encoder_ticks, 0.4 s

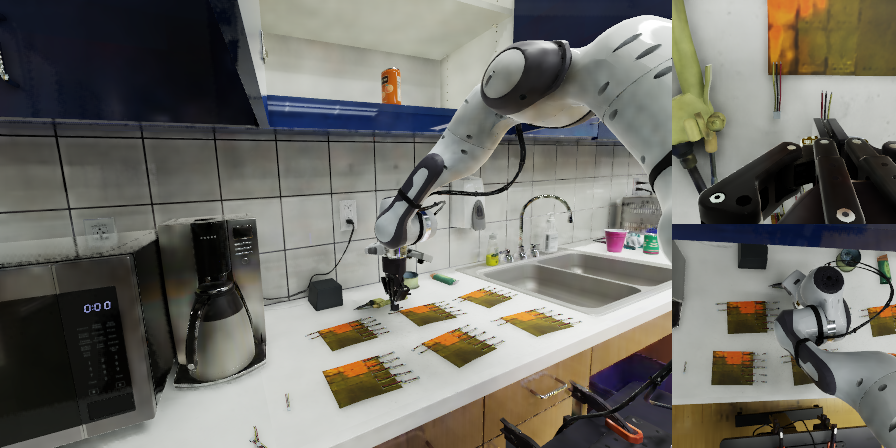R joints -12 37 13 -108 -13 144 -79, 633 7 43, 0 1 -100, -100 6 0, 5. Camera -46 487 424, 91 -39 -13, -40 -91 -5
1909,2469,2196,818,1900,3686,1144,5

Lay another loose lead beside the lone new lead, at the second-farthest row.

1908,2513,2185,864,1895,3677,1131,0
